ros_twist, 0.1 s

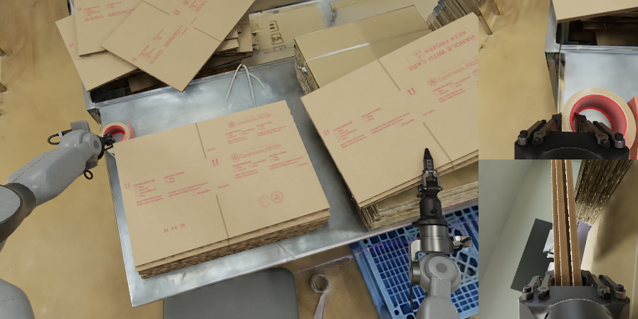R 493 -555 253, 99 -14 6, 1 -29 -96, 36. L 701 389 30, 54 14 -83, 26 -97 0, 20. Camera 159 -41 1096, 38 -2 -92, -6 -100 0

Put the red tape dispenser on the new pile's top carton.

right_twist: {linear: {x: -0.016, y: 0.033, z: -0.199}, angular: {x: 0.87, y: 0.33, z: -0.06}}
right_gripper: {position: 0.000}
left_twist: {linear: {x: 0.004, y: -0.002, z: 0.003}, angular: {x: 0.04, y: -0.01, z: -0.05}}
left_gripper: {position: 0.000}
